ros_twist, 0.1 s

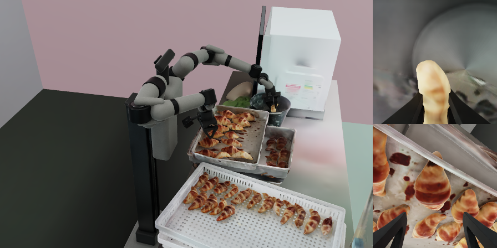R 286 -129 323, 9 12 -99, -51 86 5, 63. L 551 387 181, 29 -16 -94, -96 -3 -29, 22. Base. Camera 568 -1492 1318, -23 79 -56, 96 27 0

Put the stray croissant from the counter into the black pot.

right_twist: {linear: {x: 0.011, y: -0.005, z: -0.003}, angular: {x: -0.03, y: -0.06, z: 0.03}}
right_gripper: {position: 0.062}
left_twist: {linear: {x: 0.007, y: 0.001, z: -0.004}, angular: {x: 0.02, y: -0.03, z: -0.01}}
left_gripper: {position: 0.020}
cmd_vel: {linear: {x: 0.000, y: 0.000}, angular: {z: 0.00}}
